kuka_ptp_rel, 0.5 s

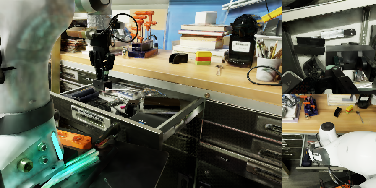R joints 14 -9 -7 -158 -2 148 32, 373 51 356, -5 0 -100, 40 92 -1, 39. Camera -294 -398 584, 86 37 -35, 40 -92 0

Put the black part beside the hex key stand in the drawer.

PTP_REL {A1 2.45, A2 5.54, A3 1.19, A4 -4.86, A5 0.68, A6 10.40, A7 -2.63}
GRIP(0.3)
